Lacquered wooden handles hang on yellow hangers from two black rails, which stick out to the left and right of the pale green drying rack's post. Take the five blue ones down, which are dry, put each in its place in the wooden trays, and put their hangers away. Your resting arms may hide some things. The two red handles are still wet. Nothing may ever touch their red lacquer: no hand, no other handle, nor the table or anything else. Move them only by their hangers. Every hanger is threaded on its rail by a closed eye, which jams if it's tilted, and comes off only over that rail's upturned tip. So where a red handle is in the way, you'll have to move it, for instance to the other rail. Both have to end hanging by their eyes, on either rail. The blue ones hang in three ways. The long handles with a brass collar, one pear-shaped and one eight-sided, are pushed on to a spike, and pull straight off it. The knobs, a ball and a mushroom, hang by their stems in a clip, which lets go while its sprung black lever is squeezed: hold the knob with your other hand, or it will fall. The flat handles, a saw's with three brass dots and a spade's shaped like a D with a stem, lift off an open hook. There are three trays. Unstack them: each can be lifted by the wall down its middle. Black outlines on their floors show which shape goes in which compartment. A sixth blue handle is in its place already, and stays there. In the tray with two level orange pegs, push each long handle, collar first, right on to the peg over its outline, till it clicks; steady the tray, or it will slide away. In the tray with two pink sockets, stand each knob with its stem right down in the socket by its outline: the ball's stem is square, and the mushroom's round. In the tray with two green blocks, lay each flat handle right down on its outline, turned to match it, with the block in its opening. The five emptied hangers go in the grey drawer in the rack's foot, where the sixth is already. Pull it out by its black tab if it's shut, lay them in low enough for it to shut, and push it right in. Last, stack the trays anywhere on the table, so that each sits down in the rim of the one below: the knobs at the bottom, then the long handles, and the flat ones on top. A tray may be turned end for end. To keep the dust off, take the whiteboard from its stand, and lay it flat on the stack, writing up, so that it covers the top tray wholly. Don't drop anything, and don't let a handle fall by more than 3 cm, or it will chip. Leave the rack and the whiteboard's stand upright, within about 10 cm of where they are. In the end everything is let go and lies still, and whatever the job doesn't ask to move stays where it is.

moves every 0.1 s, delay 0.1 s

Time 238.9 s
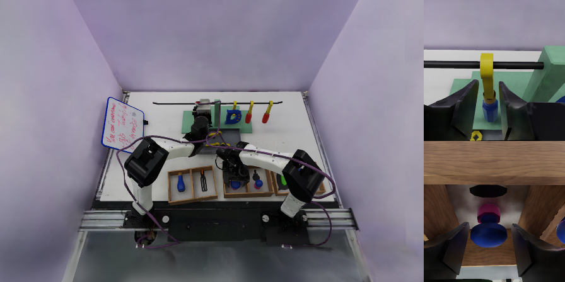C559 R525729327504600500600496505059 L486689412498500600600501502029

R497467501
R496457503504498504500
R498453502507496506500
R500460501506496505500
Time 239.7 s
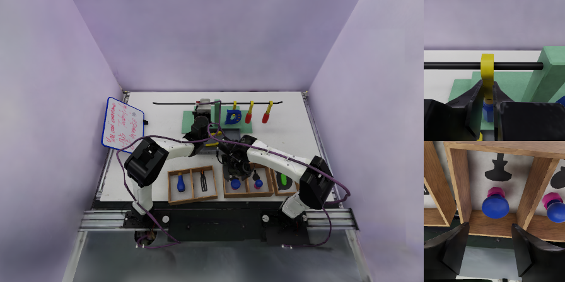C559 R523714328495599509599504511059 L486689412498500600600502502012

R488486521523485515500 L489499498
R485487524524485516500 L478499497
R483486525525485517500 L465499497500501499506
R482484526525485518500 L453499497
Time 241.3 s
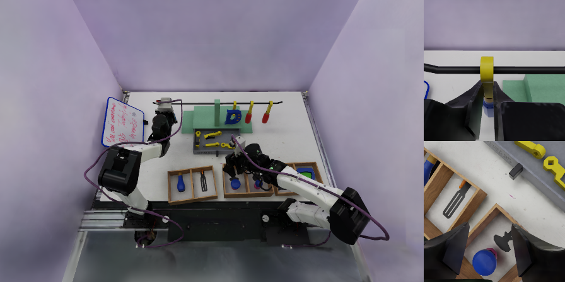C559 R515710345432557547568522570058 L444688413498501600600502502012

R476460521530482524500 L475499493500501508500
R477461520530482523500 L478500493500501510500
R478461518530481523500 L477498493501500511500
R480458517531481523500 L477498493501500511500
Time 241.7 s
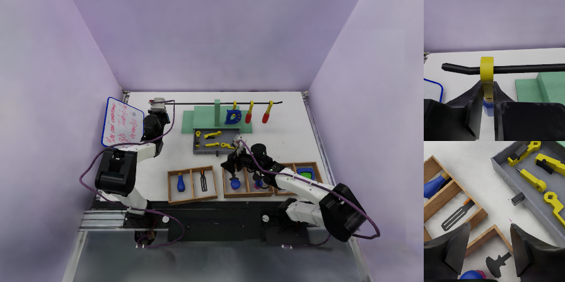C559 R511708350419537545554519582055 L437688413500501600600507500012

R481456515531482523500 L478496493501499510500
R483456512530482522500 L479495493501499508500
R487458507526486518500 L480493493501499507500
R491461503521490513500 L479492493501499505500
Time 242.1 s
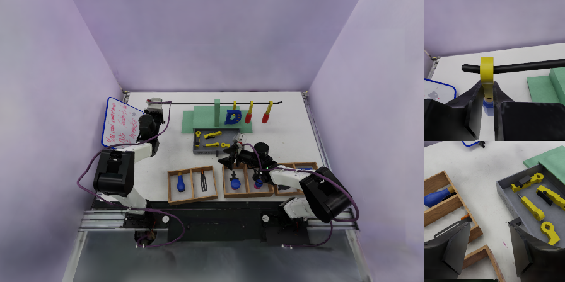C559 R508706355410519539542513590055 L432688413501501600599515499012

R495465499516494510500 L476491494501498505500
R497472498512496507500 L477491494501498505500
R499478499510498506500 L481492494500499505500
R499481499508498505500 L485493494500499504490
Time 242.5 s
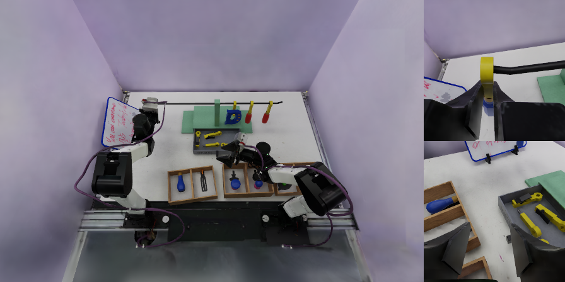C559 R506701355406507534534506594055 L425686412500501600598520500012

R500483500507499504500 L487493495
R500487501505500503500 L490489496
R501491501503500502500 L492483496504501501490
R500496501 L492480497505501501490
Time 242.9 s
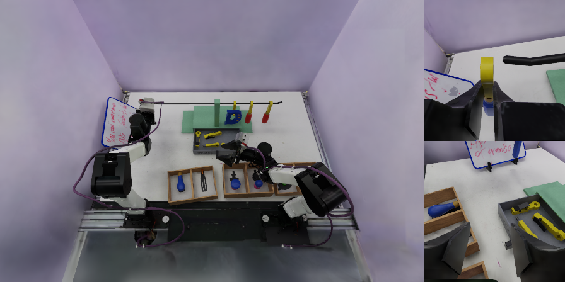C559 R505697355405502533533501595055 L420689412498505600598522501012

L493477497506501501490
R500502501 L496476498506501501490
R500503500 L499476498506501501490
R500503500 L501476499507501501490
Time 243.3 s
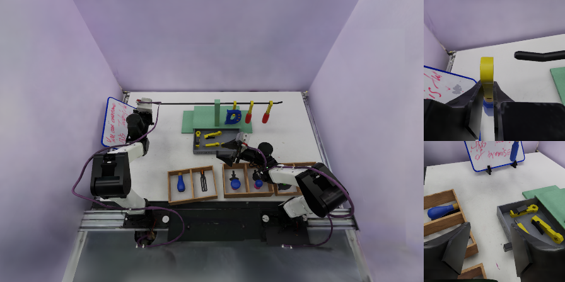C559 R505696355405500532532500595055 L418690411498507600598522501012

R500503501 L501476499507501501490
R500502501 L501476499507501501490
R500502500 L501476499507501501490
R500502500 L500477499507501501490
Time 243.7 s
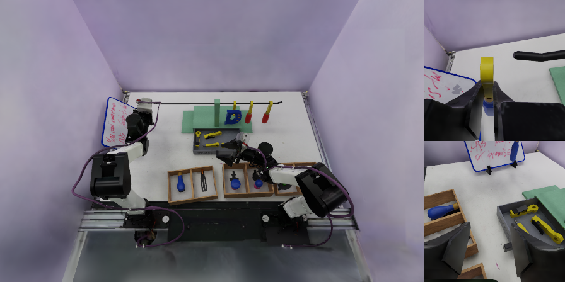C559 R505696355405500532532500595055 L418689411498506600597522500012

R500502500 L500482500506500501490
R500502500 L500490501504500500490
R500502500 L500496501
R500502500
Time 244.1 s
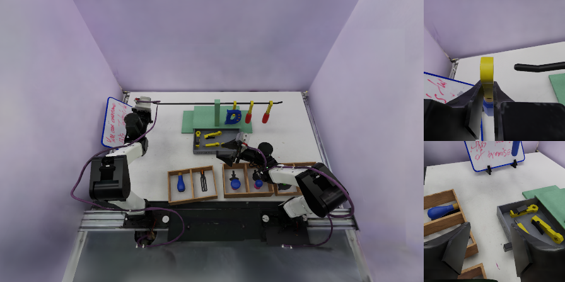C559 R505696355405500532532500595055 L418684411499501600597523501012

R500502500
R500502500
R500502500 L500502500
L500503500
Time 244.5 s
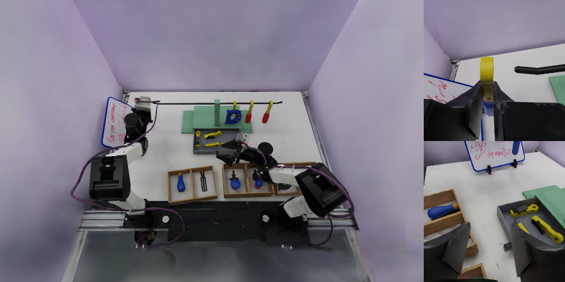C559 R505696355405501532532500595055 L418683411499500600597523501012

L500503500
L500503500
L500503500
L500503500
R500500501 L500503485495499497490
R501500502501501500500 L500501471491499493490
L509500460489502491490
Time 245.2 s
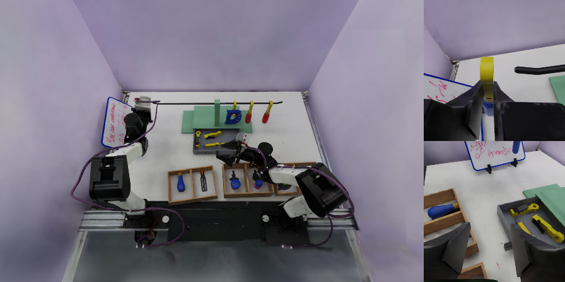C559 R506697355405501532532501595055 L418682410499500600597523501012

L519503453488506491490
L524515459486508492490
L535529466484513494490
L543534471484517495490
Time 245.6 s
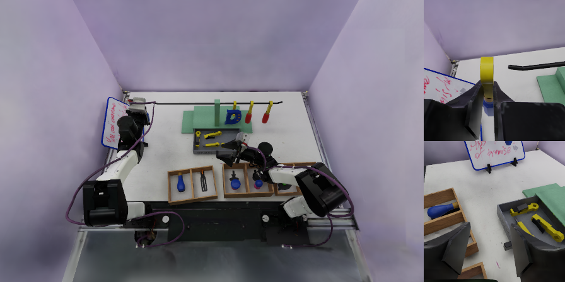C559 R506697355405501533533501595055 L421672399502500600599517498012

L548534473485519496490
L550527473488520497490
L550522472490520497490
L548520473490519497490
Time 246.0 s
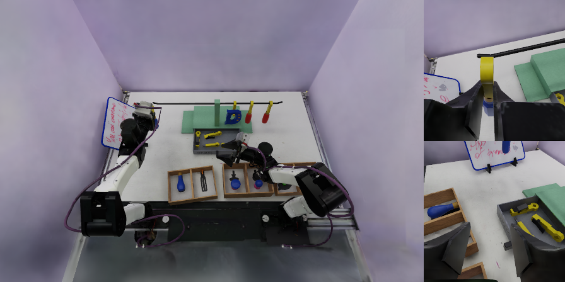C559 R506697356405501533533501595055 L431675394515506599598514484012

L549520472490520497490
L549520471490520498490
L547521472490519498490
L547521471490520498490
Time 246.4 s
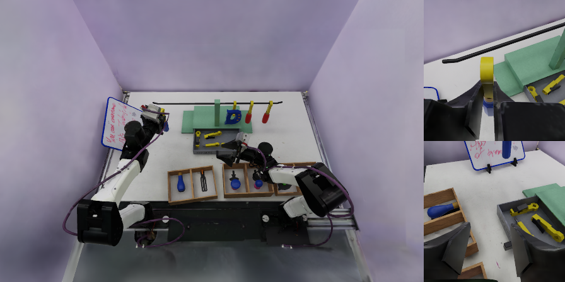C559 R506697356405501533533501595055 L446673387535506593593512464012

L547521471490520498490
L545521472490519499490
L546519471490519499490
L546517470491520499490
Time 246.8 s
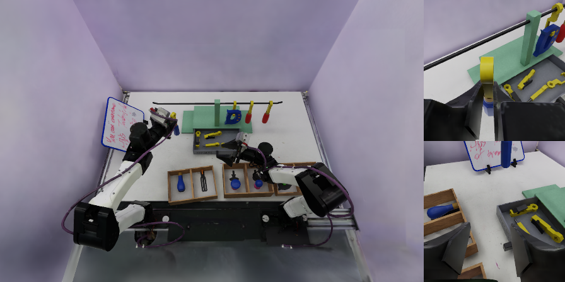C559 R506697356405501533533500595055 L458672382550507586586510450012

L544514471491519499490
L544511471492519499490
L545508471493519499490
L544505473493519499490
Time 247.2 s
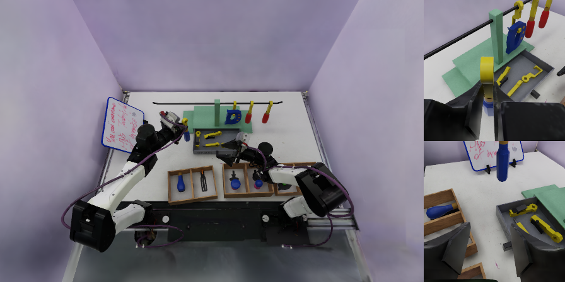C559 R506697356406501533533500594055 L472674374566510574574507433012

L544503475494519499490
L541503477494518499490
L538506478493516500490
L532507480494514500490
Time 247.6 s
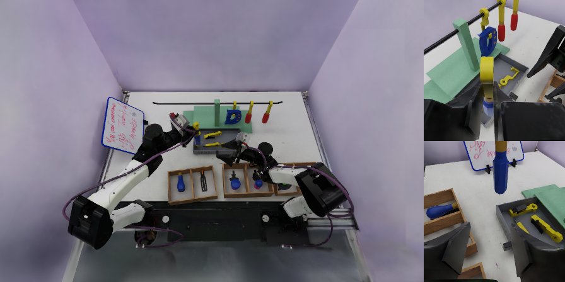C559 R506697356406501533533500594055 L483672369577509563563506423012

L527505483495511500490
L522506486495510500490
L519505488495508500490
L517504490496508500490
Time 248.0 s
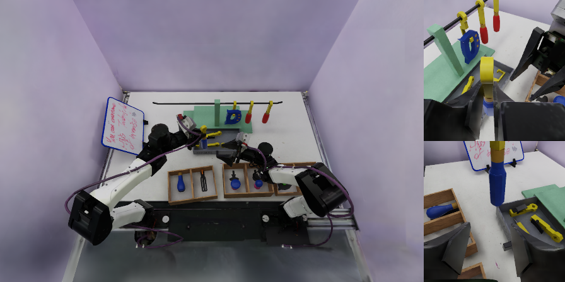C559 R506697356406501533533500594055 L491673364584510553553504415012

L515503490496507500490
L515504490496507500490
L515503490497506500490
L515503490497506500490
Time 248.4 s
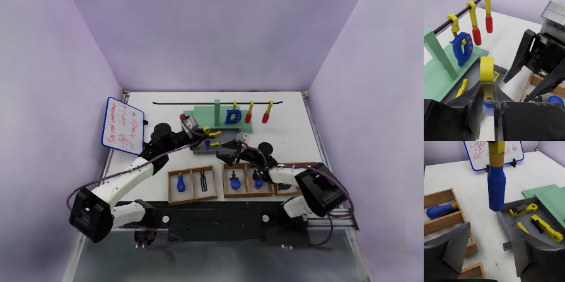C559 R506697356406501533533500594055 L494672363586510549549503413012

L512503492497505500490
L509503494497504500490
L506503496497503500490
L506503496497503500490
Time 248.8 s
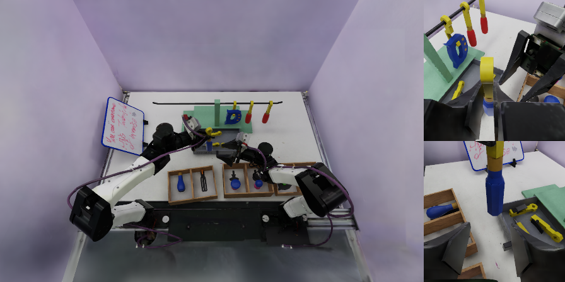C559 R506697356406501533533500594055 L496672362588511547547502412012

L506503496497503500490
L505503496498502500490
L503503496
L501502498
